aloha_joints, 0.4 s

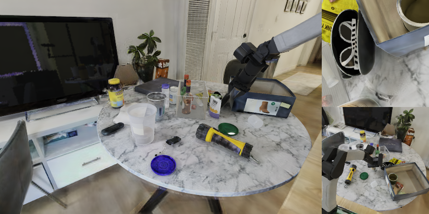R joints -9 117 81 -23 17 67, 479 -87 131, 45 -37 -81, -89 -23 -39, 27. Camera 161 615 433, 68 -57 -46, -64 -76 0
[-0.157, 2.036, 1.409, -0.393, 0.299, 1.177, 0.37]

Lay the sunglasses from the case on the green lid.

[-0.155, 2.232, 1.788, -0.499, 0.396, 1.096, 0.39]
